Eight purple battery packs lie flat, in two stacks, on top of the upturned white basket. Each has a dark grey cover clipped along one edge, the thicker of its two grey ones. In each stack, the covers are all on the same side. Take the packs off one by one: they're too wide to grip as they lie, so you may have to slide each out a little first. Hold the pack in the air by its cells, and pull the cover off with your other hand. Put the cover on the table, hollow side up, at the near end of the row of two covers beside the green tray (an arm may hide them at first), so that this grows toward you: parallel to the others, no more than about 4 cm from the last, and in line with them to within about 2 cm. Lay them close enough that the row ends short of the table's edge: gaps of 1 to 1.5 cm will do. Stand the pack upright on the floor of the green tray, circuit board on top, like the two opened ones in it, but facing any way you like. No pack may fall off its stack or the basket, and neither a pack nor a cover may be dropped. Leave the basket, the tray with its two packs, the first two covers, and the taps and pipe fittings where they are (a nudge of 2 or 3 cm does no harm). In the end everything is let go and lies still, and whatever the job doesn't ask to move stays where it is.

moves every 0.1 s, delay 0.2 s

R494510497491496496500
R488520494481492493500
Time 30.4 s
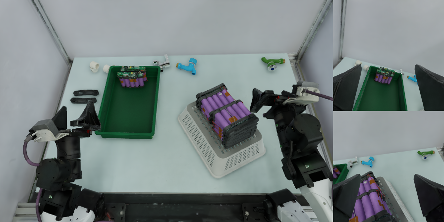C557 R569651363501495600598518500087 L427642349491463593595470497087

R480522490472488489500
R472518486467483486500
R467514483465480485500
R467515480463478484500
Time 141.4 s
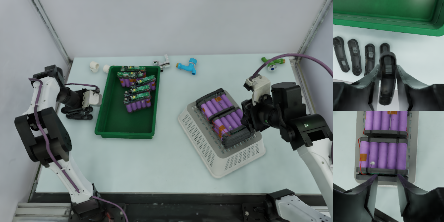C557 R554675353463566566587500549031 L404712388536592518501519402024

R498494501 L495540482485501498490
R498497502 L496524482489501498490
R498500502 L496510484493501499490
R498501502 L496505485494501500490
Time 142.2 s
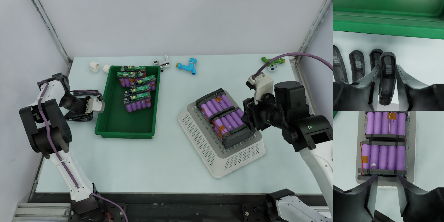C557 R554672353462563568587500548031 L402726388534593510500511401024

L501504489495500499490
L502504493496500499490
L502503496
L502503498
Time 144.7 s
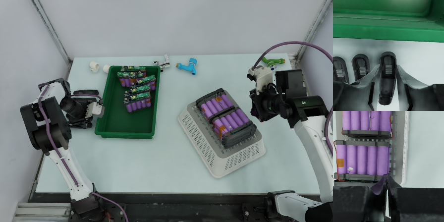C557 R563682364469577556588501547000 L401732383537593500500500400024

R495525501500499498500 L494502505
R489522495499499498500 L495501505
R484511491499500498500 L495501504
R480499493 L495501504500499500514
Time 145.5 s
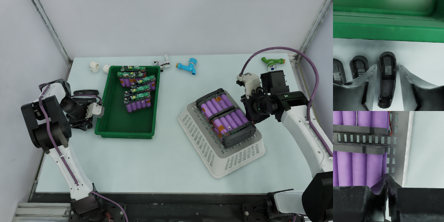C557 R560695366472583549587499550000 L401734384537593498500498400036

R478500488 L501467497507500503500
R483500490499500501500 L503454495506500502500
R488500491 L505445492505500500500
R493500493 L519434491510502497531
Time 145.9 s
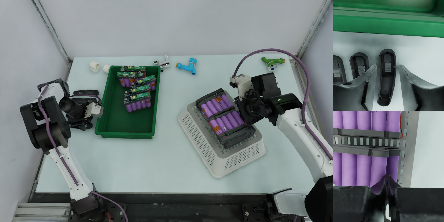C557 R555694364474583550587498549000 L400732384537593501501500400036

R495500494 L531425494517504494531
R499490492496499501500 L547416493526507491523
R502479489494499500500 L560415489530509489500
R502460482500500503540 L573424484531512487500
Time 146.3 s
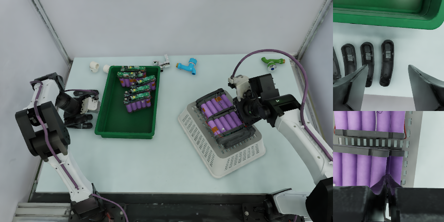C557 R554694364473582550587498549000 L402717383537593509501510400066

R501445477506501506540 L577431486532513487500
R497442464513501510540 L579440488534512487500
R495438454518502512513 L580445490536511486500
R493445455518501511509 L584453489537509485500
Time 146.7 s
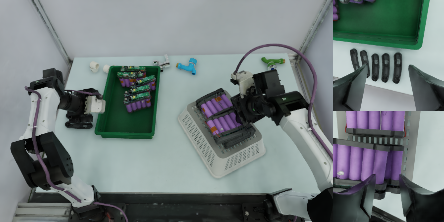C557 R554685361471580553587499549040 L419695377545584530494537407066

R491458459514500509500 L586457490538508484500
R495483476504501505500 L587462488538506483500
R500499489 L586462488538505482500
R502507499495503499500 L582462487538502480500
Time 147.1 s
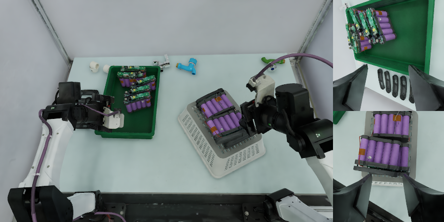C557 R552665347461560570587498550050 L444685370558566548488564424066

R503507500496502498500 L577459487537500479500
R503505499497502498500 L574458486537498477500
R503505499497502498500 L572454484537498474500
R503504499498502498500 L570454481537498471500
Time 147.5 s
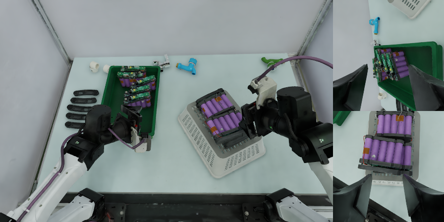C557 R552665346461560570587500549050 L475682359574540554489586450066

R501502500 L567453479536498468500
L564463478534499468500
L564474474533501469500
R499498500 L563489478528502476500
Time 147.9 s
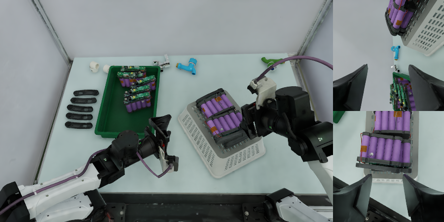C557 R552666346463562569588500547050 L496682351582519553496596471066

R499497500 L564500482524504483500
R499498500 L555511492516503491500
R499498500 L543511503509501498500
R500498501 L522474509508498491500
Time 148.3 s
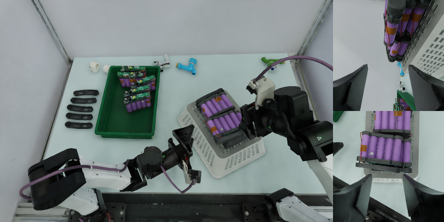C557 R552667346463563568588500548050 L516695346586511550497599484066

L512450509508497485500
L504459505507498487500
R500498501 L499469503506498490500
R500498501 L499469503505498490500
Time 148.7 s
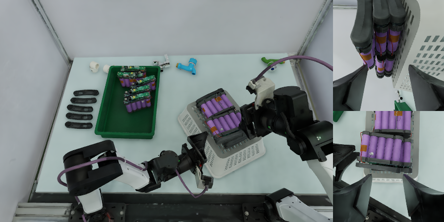C557 R552667346463563568588500548050 L524701346587513548493599486066

R500498501 L499469503505498490500
L499470503505498490500
L499473503504498491500
R500498500 L500478502503499493500
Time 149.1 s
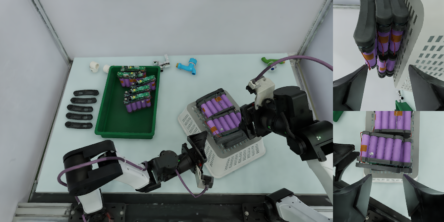C557 R552667346463563568588500548050 L524700346587511548495599488066

L500486501502499496500
L501495501
hold
L501504500
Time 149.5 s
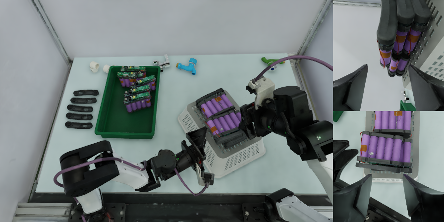C557 R552667346463563568588500548050 L524693347587502550502600491066

L501505499
L501505499
L501505499
L501505499
L501505499
L501505499
L501504499
L501504499
L500504499
L500504499
L500503499
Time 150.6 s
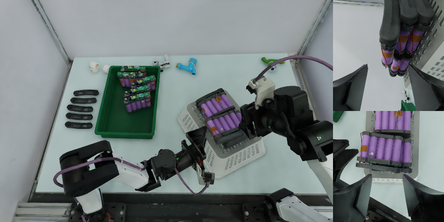C557 R552666346463563569588500548050 L524693347586502550503600492066

L500502499
L500502499
L505501504501507501500
L509500508502514501500
L513500513502512501500
L516500516501507501500
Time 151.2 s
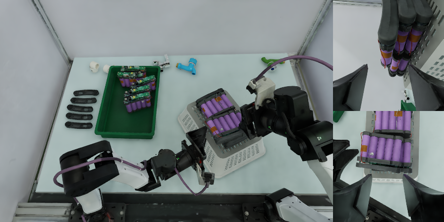C557 R552666346463563569588500548050 L524693348587503549502600492066

L522499509501505500500
L524499506500504500500
L517501503500503500500
L510501500500503501500
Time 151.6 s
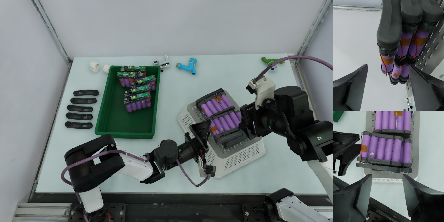C557 R552666346463563569588500548050 L529693354589502545501600493066

L505502497500503501500
L503501496
L503500496
L503499497
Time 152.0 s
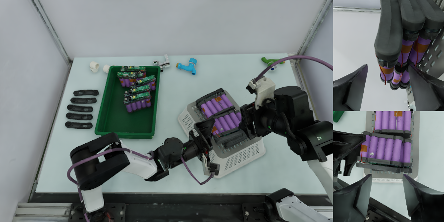C557 R552666346463563569588500548050 L531693355589503545500600493066

L503499497
L502499498
L501499499
hold
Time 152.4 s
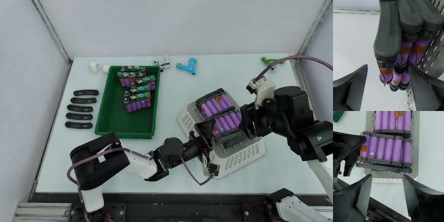C557 R552666346463563569588500548050 L532693354590503544500600493066

hold
hold
L500499501500500499460
L500500501500500499460
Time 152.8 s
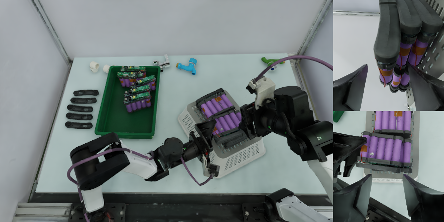C557 R552666346463563569588500548050 L532693354590503542500600493066

L500500501500500499460
L500500501500499499471
L497491500500499498475
L494483499500499497479
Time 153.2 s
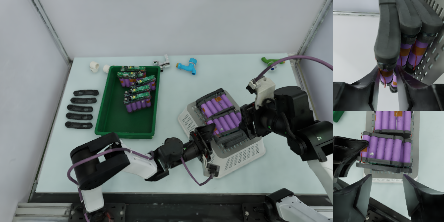C557 R552666346463563569588500548050 L532693354591503542500600493023

R494494504495507506522 L492473498501499496479
R488487508491515513522 L489462496501499495479
R478475514485525521517 L482452493501500494490
R470472518479532526500 L476442489501501492490
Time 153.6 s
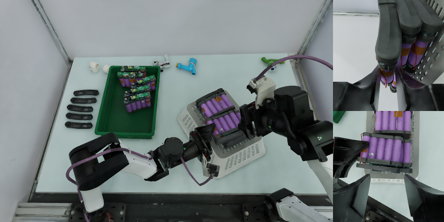C557 R551663347462561570589504545071 L532693353590506542497600492022

R464473522475536530500 L463435496498502489490
R462474524474538531500 L452433504494502487490
R460482528474539532500 L451442528490501485490
R458484530476539533500 L455455546486500484490
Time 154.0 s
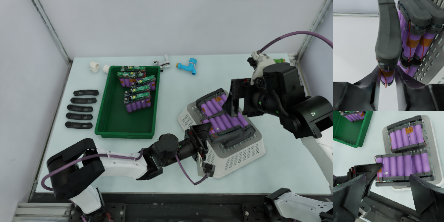C557 R540653355462562569592531523072 L526685352591509540495599488022

R459497533477537533500 L464471556484500486490
R460507536477536532500 L472476559483501487490
R473520529480529524500 L480466551490501486490
R483524524485523517500 L485456544497500486490
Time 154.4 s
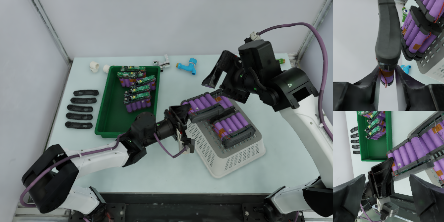C557 R526647365464565567579559486072 L510680368588511546503596471022

R493517514492515510500 L494454524503501487490
R499513508495510505500 L501455509506503489490
R501510505497506501500 L505458499508504490490
R502509503498504500500 L506460497509504491490
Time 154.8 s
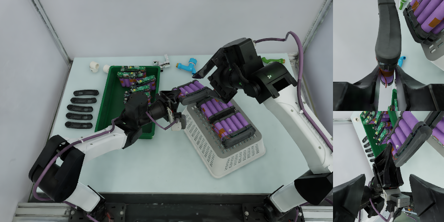C557 R520651371465568565562568462072 L503680383586513549509591459022

R503510502498503498500 L504459499510502491490
R503511502498503498500 L503458500511502491490
R504510502498502497500 L503459501510501491490
R503509501499502498500 L502462500510501491490
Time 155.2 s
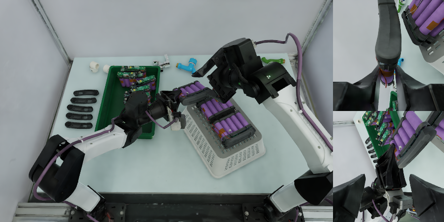C557 R519651372465567565560570460072 L504680382588514546509590457022

R502505501 L500467500509500493490
R501504500 L499475499508500495490
L498482499506500496490
R500497499 L499489500504499498490
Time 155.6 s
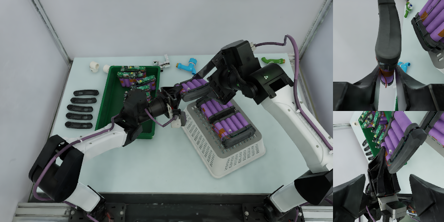C557 R520654373468569565560568458072 L505674382589507546513591461022

R499497499 L499496501
R499497499 L499502501
R499497499 L499505502
R500497499 L499505502
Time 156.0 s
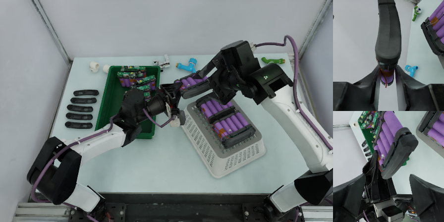C557 R520655373468569565560568457072 L505669382589501545516592465022

R499497499 L499505501
R499497499 L499505501
R500497499 L499505501
R500497499 L499505501
R500497499 L499505501
R500497499 L500504500
R500497499 L500503500
R500498499 L500502500
R500498499
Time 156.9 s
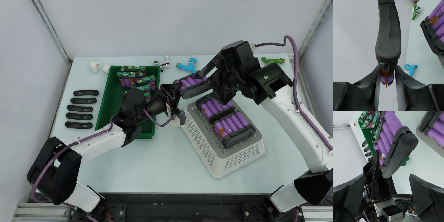C557 R520655373468569565560568458072 L505670382589503546516592464022

R500498499
hold
hold
hold
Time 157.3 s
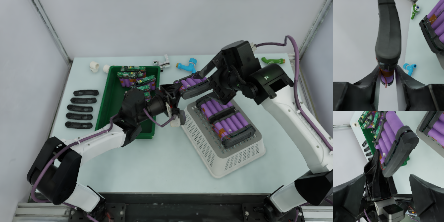C557 R520654372468569565560568458072 L505670382589503546516592464022

hold
R490495499502495511500
R481490499504492523500
R479492494504488535500
R480494491503486542500
R484498491502486545500
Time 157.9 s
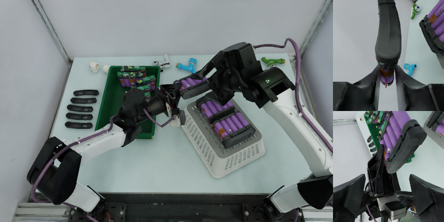C557 R517654370455562564553576463072 L505670382589503546516592464022

R484499490502486546500
R487503491500488539500
R490505492499490533500
R492505502499494520500
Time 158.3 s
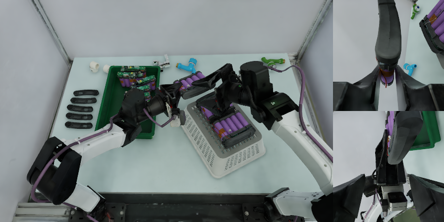C557 R515659367432544559527590465072 L505670382589503546515592464022

R494508510499498510500
R494507517499499505500
R494513521
R493517522497500501500
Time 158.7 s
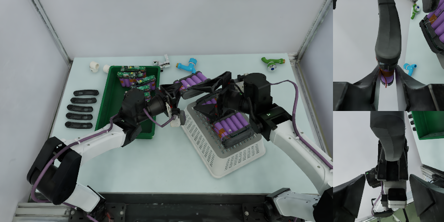C557 R513661366422530555511593465072 L505670382589503546515592464022

R493514522
R496509516498500501500
R498505511
R499501507
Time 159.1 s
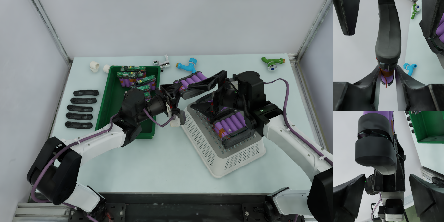C557 R511666371422532554511592463072 L505670382589503546515592464022

R500499506
R500500505499500501476
R500501505498500501476
R500501505498500500482
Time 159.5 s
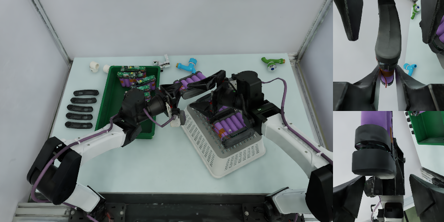C557 R511666372422531555511592463070 L505670382589503546515592464022

R500501505
R501502504
R502503502
R502503500
